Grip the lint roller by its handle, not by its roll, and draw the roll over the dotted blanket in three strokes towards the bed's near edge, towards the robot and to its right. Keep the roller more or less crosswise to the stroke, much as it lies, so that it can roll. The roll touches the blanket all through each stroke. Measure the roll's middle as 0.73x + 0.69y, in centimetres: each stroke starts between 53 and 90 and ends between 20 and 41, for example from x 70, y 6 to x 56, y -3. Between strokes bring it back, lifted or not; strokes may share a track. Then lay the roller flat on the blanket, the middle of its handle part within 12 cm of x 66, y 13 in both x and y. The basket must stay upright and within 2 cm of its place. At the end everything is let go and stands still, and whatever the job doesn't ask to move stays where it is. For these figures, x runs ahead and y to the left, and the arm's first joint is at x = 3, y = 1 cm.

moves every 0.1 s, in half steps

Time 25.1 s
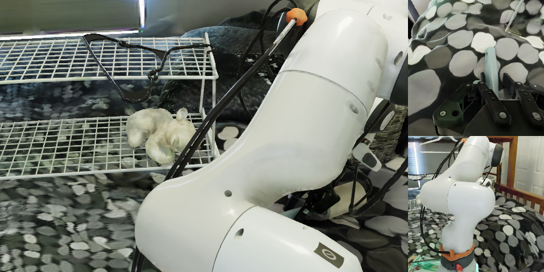C529 R546688499444579473456500590042e549564426

R497490488497500503506
R497490488
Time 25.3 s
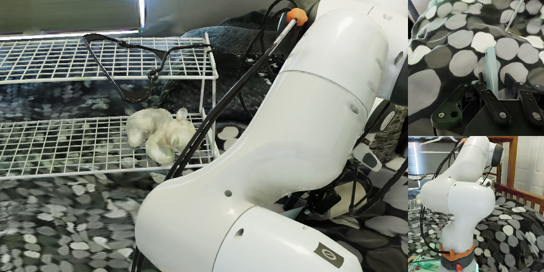C529 R546689499444579473456500590045e549564426

R495490489
R495490489
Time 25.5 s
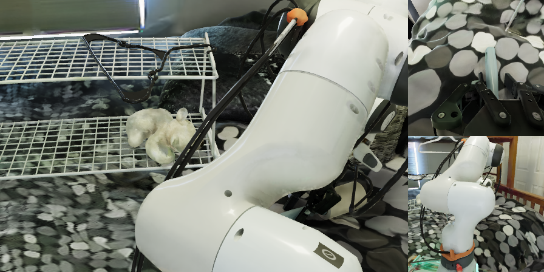C529 R546688499444579473456500590045e549564426

R495490489
R495490491
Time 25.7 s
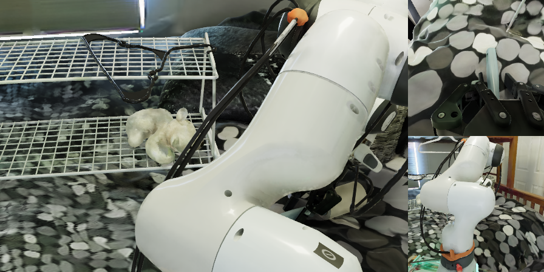C529 R546688498444578472456500590045e550564426

R496492495
R496492499
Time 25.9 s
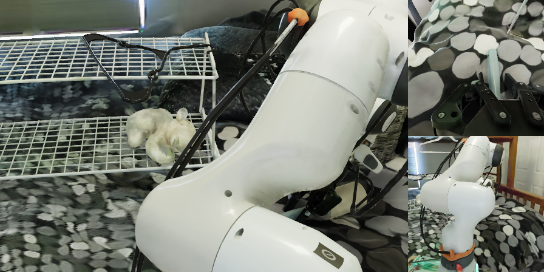C529 R546688497443577472456501590045e550564426

R498468501502500499540
R499444502503500497540
